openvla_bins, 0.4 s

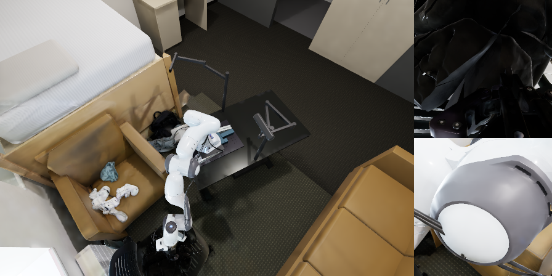R -252 820 1306, -12 86 50, 87 33 -37, 9. Camera 1691, 0 -50 -86

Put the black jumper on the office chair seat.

139 147 129 121 128 127 0
